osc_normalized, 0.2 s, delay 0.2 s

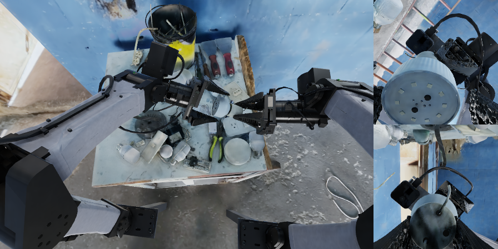R 317 -89 187, 8 96 -28, -100 9 1, 35. L 318 -35 204, -5 -94 -34, 64 -29 71, 77. Camera 96 9 613, 37 8 -92, 10 -99 -5

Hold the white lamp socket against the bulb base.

[0.000, 0.000, 0.000, 0.000, 0.000, 0.000, 1.00, 0.003, -0.001, -0.001, -0.006, -0.004, 0.006, -0.65]
